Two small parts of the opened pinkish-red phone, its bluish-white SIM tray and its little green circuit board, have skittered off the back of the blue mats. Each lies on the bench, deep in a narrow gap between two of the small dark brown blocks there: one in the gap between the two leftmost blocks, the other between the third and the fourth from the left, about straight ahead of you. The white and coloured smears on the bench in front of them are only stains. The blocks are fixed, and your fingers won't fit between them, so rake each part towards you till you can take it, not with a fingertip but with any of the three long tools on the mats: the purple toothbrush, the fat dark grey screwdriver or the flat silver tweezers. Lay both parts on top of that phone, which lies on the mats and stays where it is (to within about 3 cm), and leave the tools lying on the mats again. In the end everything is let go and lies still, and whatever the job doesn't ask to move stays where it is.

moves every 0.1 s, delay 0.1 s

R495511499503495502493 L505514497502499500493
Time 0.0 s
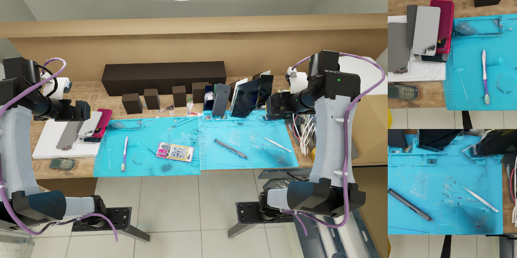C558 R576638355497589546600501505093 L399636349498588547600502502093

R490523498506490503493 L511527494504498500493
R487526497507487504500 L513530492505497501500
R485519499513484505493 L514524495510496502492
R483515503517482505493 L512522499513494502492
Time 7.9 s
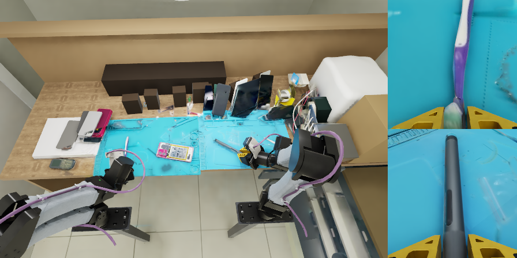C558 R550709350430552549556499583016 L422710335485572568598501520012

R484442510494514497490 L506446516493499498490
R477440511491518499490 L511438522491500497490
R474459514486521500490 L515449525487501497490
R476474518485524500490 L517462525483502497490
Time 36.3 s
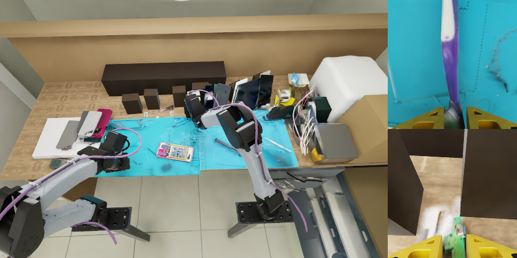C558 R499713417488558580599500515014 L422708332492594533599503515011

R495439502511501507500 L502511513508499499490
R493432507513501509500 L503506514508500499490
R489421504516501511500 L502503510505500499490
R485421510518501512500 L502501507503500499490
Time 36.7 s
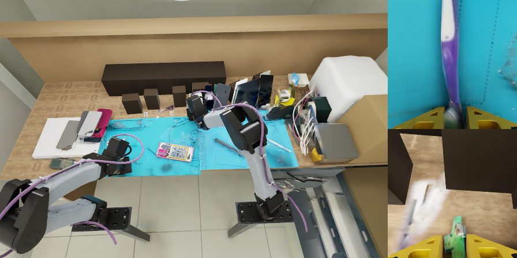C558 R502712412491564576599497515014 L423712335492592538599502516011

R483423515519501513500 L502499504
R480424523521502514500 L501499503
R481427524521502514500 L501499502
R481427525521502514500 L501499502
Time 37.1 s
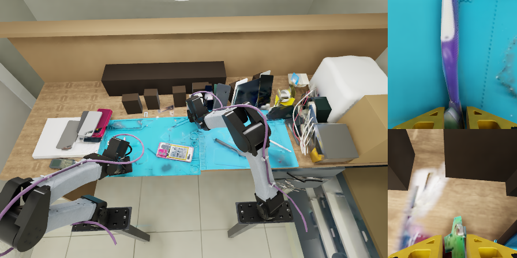C558 R503711409491566575599496516014 L423712335492592539599501516011

R481427525521502515500
R482429525521502514500
R482425516521501514500
R484431510519501513500
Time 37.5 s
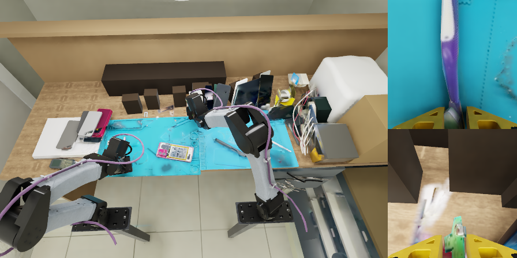C558 R501701411489559580599499515014 L423712336493592539599501516011

R485445492514499510500 L500500500501500500528
R488463478509498507500 L500500500500500500528
R492480471505497504500 L500500500500500500520
R493490466502497503500
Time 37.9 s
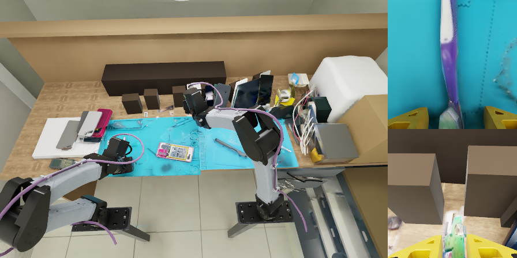C558 R496686405484551584598502518014 L423712336493591540599501516037

R494494464501497502500
R496496465500498501500
R495497463500498500500 L500486500504500499500
R496498462499498499500 L500472500507500498500
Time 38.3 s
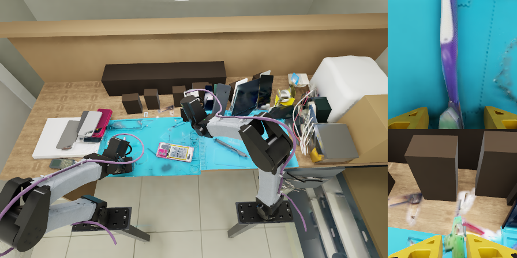C558 R493683391480553583597502523014 L423710336494591542599500516037

R498501463498498499500 L500463500510500497500
R498501462498498499500 L501463509509501497500
R499502461498498499500 L502466519508502499500
R499503462498499498500 L504469526508502499500
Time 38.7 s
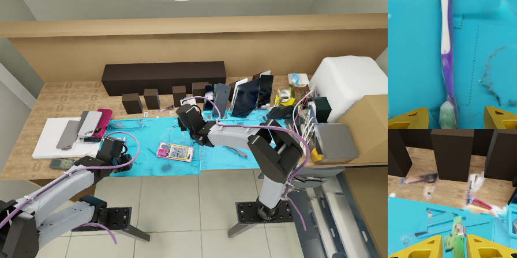C558 R491682379478555580596500526014 L424702338497586551599494515037

R499507465498499499500 L505478534507504500500
R500511468498500499500 L506488542506505502500
R501515469498500499500 L509492551507506502500
R502513478 L509488544508506500500
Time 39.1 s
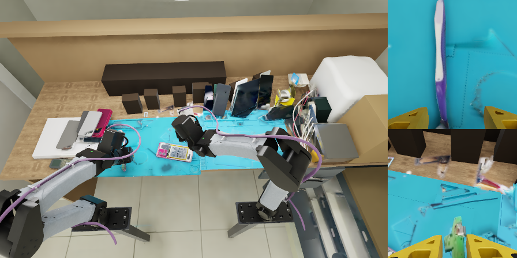C558 R489683365476558577595499530014 L425701348495586551599497513037

R501514481 L510484549511506499500
R501516483 L511484552511506499500
R500520479 L513487558510507500500
R499515485 L511487547509506499500
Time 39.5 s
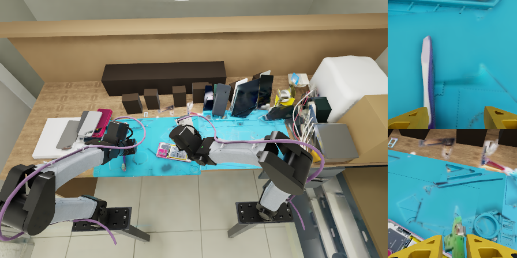C558 R489688357477561576595497531014 L428702360496584555599499510037

R498515488502502503500 L510486548510506499500
R497516489502503504500 L510487550510507499500
R496521485502503504500 L512490557510507500500
R495518489502502504500 L510489547509507499500
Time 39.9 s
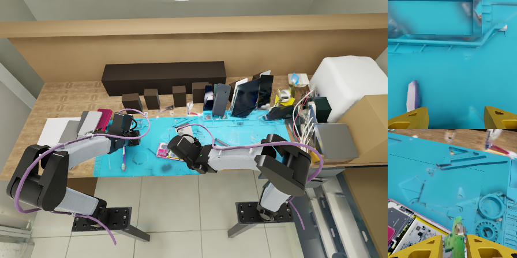C558 R488691352477561576595497531014 L430702370496582558600500507037

R496514497502503504500 L510488547509507499500
R498512503502503503500 L510488549509507499500
R498511504502502502500 L511490555509507500500
R498512504 L510490545508506500500
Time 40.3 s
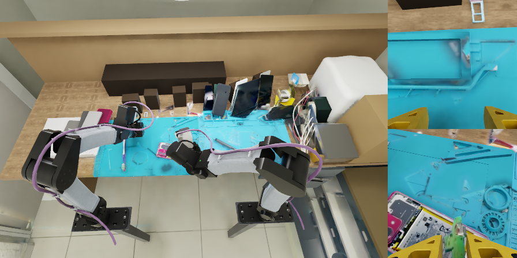C558 R488692351477560577595498530014 L432703382498579561600500503037

R498513503 L508490540507506500500
R498513503 L507490536507506499500
R499511503 L507491535506506499500
R497505503 L506492531506505499500
